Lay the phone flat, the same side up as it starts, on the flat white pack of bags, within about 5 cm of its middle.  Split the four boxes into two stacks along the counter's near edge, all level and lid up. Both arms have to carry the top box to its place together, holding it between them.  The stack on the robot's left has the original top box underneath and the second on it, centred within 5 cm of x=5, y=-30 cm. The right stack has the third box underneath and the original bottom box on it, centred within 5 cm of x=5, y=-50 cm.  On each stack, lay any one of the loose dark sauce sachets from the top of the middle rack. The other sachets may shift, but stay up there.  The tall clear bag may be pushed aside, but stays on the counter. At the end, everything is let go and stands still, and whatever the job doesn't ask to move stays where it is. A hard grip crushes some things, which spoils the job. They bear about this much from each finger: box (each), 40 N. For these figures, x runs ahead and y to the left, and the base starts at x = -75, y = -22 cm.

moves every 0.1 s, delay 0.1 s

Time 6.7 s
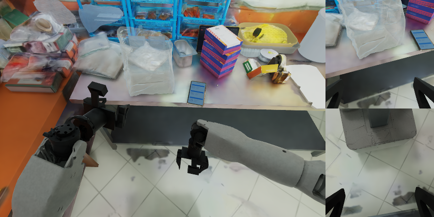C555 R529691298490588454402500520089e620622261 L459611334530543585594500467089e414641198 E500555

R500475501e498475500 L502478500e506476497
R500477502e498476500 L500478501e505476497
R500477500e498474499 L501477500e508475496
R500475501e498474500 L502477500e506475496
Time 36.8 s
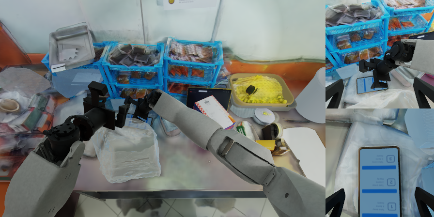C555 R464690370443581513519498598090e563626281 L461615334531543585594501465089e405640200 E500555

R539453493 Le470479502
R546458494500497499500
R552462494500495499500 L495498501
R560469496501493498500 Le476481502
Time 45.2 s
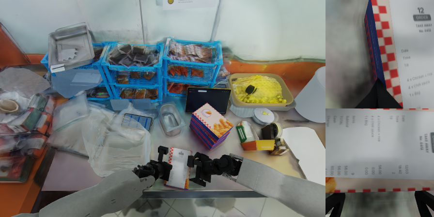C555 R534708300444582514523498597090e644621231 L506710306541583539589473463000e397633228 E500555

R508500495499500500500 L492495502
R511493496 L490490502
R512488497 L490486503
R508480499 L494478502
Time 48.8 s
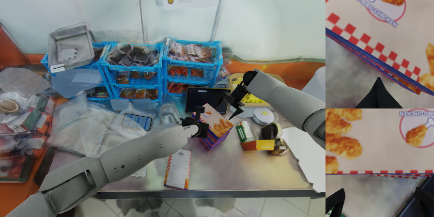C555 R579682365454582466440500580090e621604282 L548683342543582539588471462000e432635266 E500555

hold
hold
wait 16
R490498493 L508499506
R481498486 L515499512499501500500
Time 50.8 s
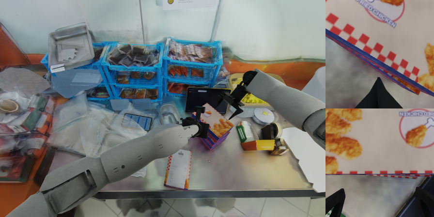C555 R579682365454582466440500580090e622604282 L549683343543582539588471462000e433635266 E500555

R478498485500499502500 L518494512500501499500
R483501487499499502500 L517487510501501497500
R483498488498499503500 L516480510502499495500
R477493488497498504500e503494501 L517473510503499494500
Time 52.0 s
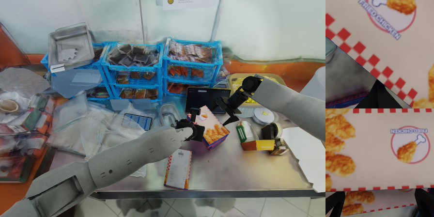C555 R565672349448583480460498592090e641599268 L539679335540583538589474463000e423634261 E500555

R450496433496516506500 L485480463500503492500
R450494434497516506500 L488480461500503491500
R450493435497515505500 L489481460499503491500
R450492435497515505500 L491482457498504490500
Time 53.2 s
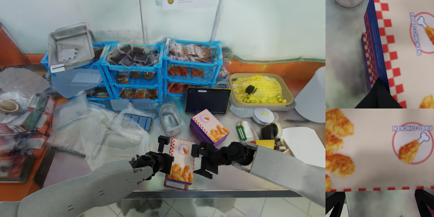C555 R536685303446583515522497597090e651611235 L507687307539583538590474464000e390625236 E500555

R475516491499497507500 L527514488498503491500
R475508491499497507500 L528505490498504491500
R477496493500497507500 L529494490499504491500e509508496
R478491493500497506500 L530488489499504490500e508506497
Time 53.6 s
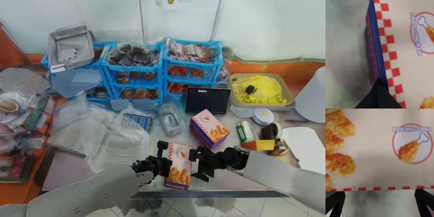C555 R534694303445582515522497597090e648615234 L505697306539584539590475465000e392627234 E500555

R480490493500497506500 L531485488498504490500
R480490493499497506500 L531485487498505490500
R480490492499497506500 L531485487498505490500
R480490492499497506500 L531485486497505490500
R480490492499497505500 L531485486497505490500
R480490492499497506500 L531485487498505490500
R487497493499498503500 L518490493498503493500
R494503494498499500500 L505494500499502496500
R500502494 L499493501499502496500
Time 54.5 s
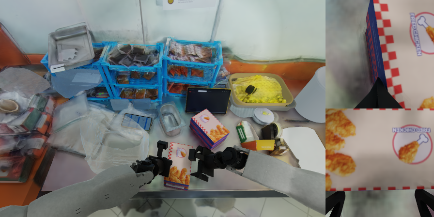C555 R534694303445582515522497597090e648615234 L505697307539583539590474465000e392627233 E500555

R506500493 L494492503500501497500
R509493493 L492488503
R512489493 L491484504
R511481498 L495478504
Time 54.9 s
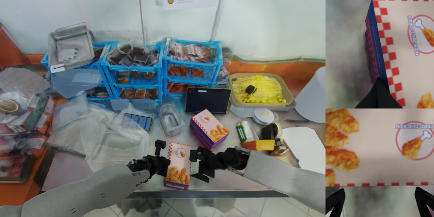C555 R535694301443581513521498598090e649614234 L504695307543582538589471464000e390625233 E500555

R509474503499499499500 L498474505
R510470510500496499500 L504471507
R513470517501495499500 L509470509501499500500e506503504
R523478531502492499500 L515480515500498500500e516511506
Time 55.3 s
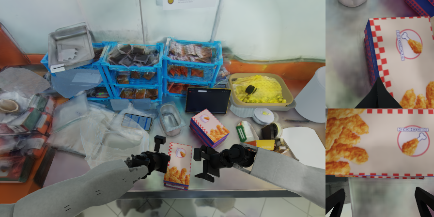C555 R538686301443582509517501599090e652609235 L504686309542582539589471464000e389624234 E500555

R529487538501489500500 L523490517500497499500
R537495549501487499500 L533499516499497499500
R541498554501486498500 L534500522499497500500
R538497556502485499500e489497527 L535497527500497499500
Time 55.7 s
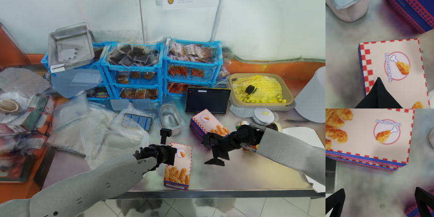C555 R549682314442582499499501600090e653604242 L512683315540582541591472469000e397630238 E500555

R533495557502485500500e484501529 L536494529501496499500
R530495555501485500500 L536495529501496499500e543518517
R531499551500484500500 L538496528500496499500e546517516
R530496556501484500500 L540496527500496499500
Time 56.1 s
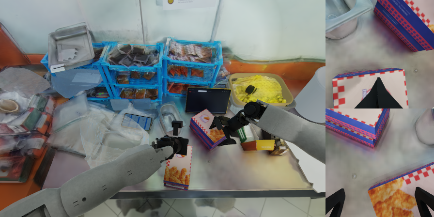C555 R564682334444582486476501597090e647604254 L525683326538582543592471474000e412637245 E500555

R529495558501485500500 L541496527500496500500
R525494556501486500500 L539495527500496500500
R522496551501486500500 L538495526500496499500
R514503538501489500500 L531501521
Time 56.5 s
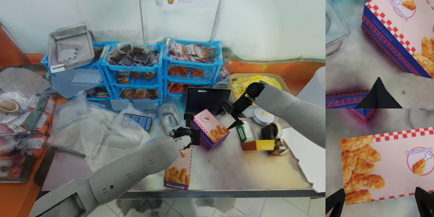C555 R577682354449582474455500589090e636604269 L539683336535582545594471479000e429642251 E500555

R508509529501492500500 L524508516500498500500e531504505
R501519514500495500500 L515520510e523505498
R496530503 L510528506
R495530496 L505531499
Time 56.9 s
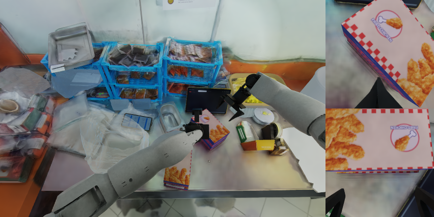C555 R581686365452583471447498584090e624605280 L548687343535581547594470481000e440644254 E500555

R496526494 L502527499
R498513497 L501513501
R499504499 L500503501e503501496
L501497500e502501497
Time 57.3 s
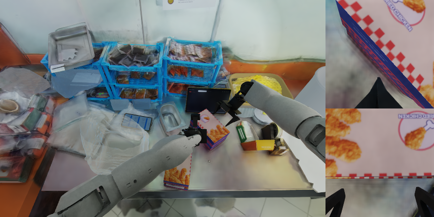C555 R579695363452582470446500584090e619609281 L547697343533582546594472482000e442644253 E500555

R501498500 L503498499
R501498500 L502499498
R501497500 L502499499
R501498500 L501498500
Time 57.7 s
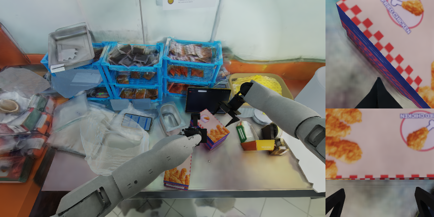C555 R579695363452582469446500584090e619609280 L548696343534582546594471482000e443645253 E500555

R501498500 L500498500
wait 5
R492499495 L508499506
R484499489 L517498511
R479499488499499502500 L521494510501501498500
R479500488499498503500 L521485508502501496500
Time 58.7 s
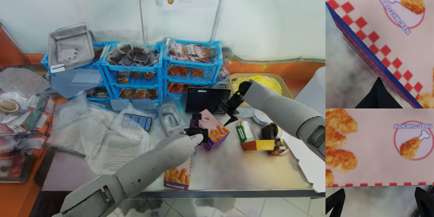C555 R576694363452583471446499584090e620608280 L550698344533583545594472482000e446645253 E500555

R479498489498498504500 L519479507503501494500e512500500
R475494489498498505500 L522473507503501494500e513500499
R477486487498498505500 L521466503503501494500
R480481485498498504500 L521460500503501493500
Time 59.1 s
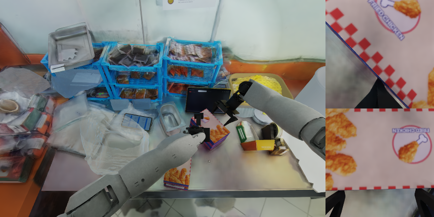C555 R575692362451582471447499585090e622608278 L551697344532583545595474482000e448645253 E500555

R485484474498502504500 L524460492502503492500
R488489465498507505500 L526465486500505493500
R491497455498511506500 L528473475498508493500e506503491
R490502459497509505500 L528477481499507492500e507503492
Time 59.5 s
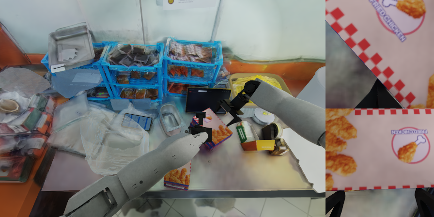C555 R577685356449582476454498589090e633606271 L552692341532584543595475480000e448646252 E500555

R490503456496509505500 L531479474498508492500
R486500465497507505500 L528479483499506493500
R487498459498510506500 L530477477498508493500
R485498465498507505500 L529478483499506492500
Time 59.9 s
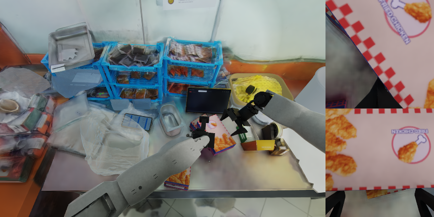C555 R581686345445582484469498595090e645604258 L554691333533586538593475474000e448647249 E500555

R487498455497509506500 L533480472498508492500
R485498463498507506500 L531481478498507492500
R486497456498510507500 L533480470497509492500e500496506
R483496465498507506500 L531480477497507492500e499494510
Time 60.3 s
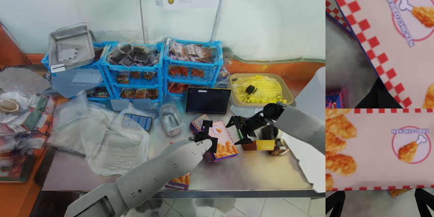C555 R584686333443582493484498599090e654600246 L556692326534588534592476469000e447648248 E500555

R484494459498510507500 L533479470496509492500
R482493470499507507500 L531478480498507492500
R484492459499510507500 L535478469497509492500
R483494467499506506500 L533481473497507492500e500493513
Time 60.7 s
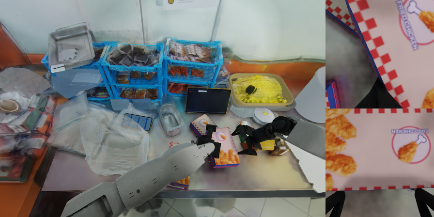C555 R587687323441581502500498600090e661594234 L557691320534589529591477464000e445647249 E500555

R485493459499510507500 L536481464495509492500e500492516
R482493470499506507500 L533479474496508491500
R483491465500510507500 L534478472496509492500
R485493456500513507500 L539483460495510493500e507494513
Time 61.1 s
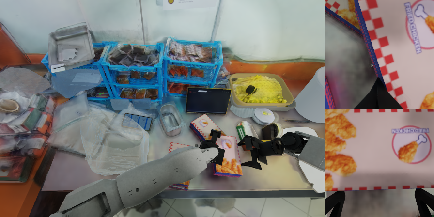C555 R589688311441580511515498599090e666587224 L560692313535591524589477460000e444645253 E500555

R485500457500513507500 L539492459494510493500e506492516
R486509464499509506500 L540497461493510491500
R478518482500503507500 L533507477495506491500
R473523493501500508500 L530516483497504492500e509497506
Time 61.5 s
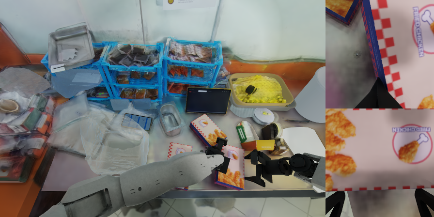C555 R593693297445581521533498595090e669582217 L564696304535592518585477453000e444643256 E500555

R470524500501498508500 L526517486497503492500e507496508
R466519503502498508500e486534503 L523512490497503492500
R465508509503498508500e487529503 L523502495497502491500
R465505508502498508500 L523497495497502491500
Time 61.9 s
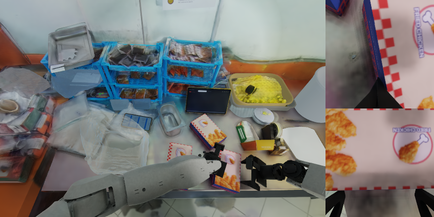C555 R592705297445581521533498594090e667589217 L564708304535592517585477453000e444643258 E500555

R468499503501498508500 L525491489497503491500
R470494501501497507500 L528485486497503491500
R471492500501497507500 L528484485497503491500
R471491500501498507500 L528484485497503491500
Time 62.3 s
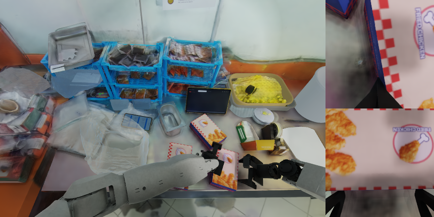C555 R591708299444580521534498594090e665593218 L563710306534592518585477453000e444642258 E500555

R471491500501498507500 L528484485497503491500
R472492500501498507500 L528485485497503491500
R472492500501498507500 L528484485497503491500
R472492500501498507500 L528484485497503491500
R482497496500498504500 L516490492498502494500
R493503493499499501500 L504495498500500497500
R499502492 L498495501
R505501491499499501500 L493494503500500498500
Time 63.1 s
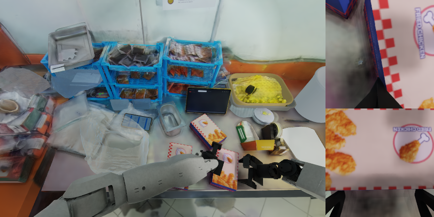C555 R591708299444580521533498594090e665592218 L563710306536592518585476453000e443642258 E500555

R507494492 L491489505
R509489493 L490485506
R508482498 L493479506e489490511
R503477502500499500500 L495475506e490489513
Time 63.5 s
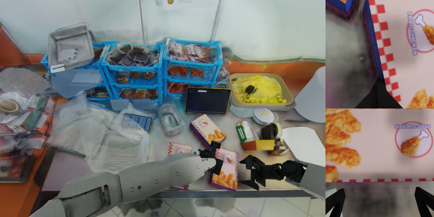C555 R593706297443580520532499595090e666590217 L562706306538591516584473453000e440641259 E500555

R499473510500496500500 L493472511
R499472514500494499500 L494471513503500499500
R499478530501491498500 L491479517503501498500
R498485539501487498500 L487489521503501499500e485484516
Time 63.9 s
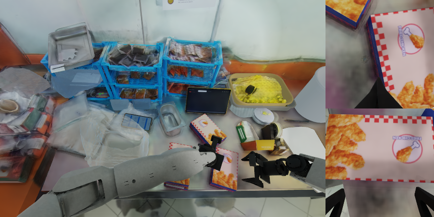C555 R593697299442580515525501597090e667587218 L561697308540590517583473452000e437638263 E500555

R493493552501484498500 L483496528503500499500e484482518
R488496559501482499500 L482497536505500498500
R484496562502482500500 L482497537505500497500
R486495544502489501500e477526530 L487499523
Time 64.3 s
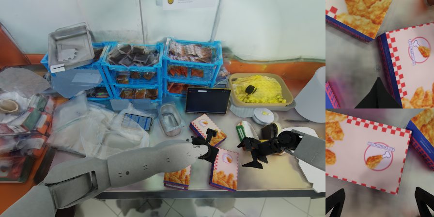C555 R593696316443582500502501600090e662595229 L556695317543588520581472449000e432633268 E500555

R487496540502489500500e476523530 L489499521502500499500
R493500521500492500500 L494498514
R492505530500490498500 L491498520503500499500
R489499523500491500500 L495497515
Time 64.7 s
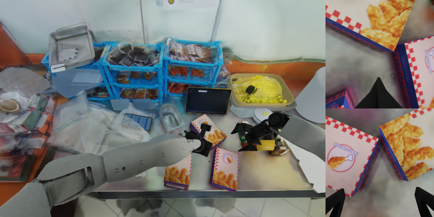C555 R591694330445583493487500599090e653604241 L552696324545587522580471448000e429631270 E500555

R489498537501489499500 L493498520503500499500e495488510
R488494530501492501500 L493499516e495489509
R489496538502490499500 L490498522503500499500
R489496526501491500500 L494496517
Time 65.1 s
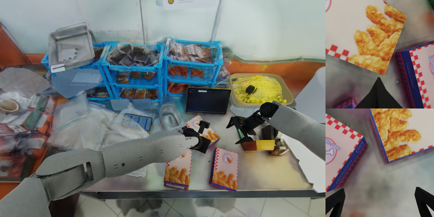C555 R589694341448584486474500597090e645608252 L551696329547585523579471446000e428628273 E500555

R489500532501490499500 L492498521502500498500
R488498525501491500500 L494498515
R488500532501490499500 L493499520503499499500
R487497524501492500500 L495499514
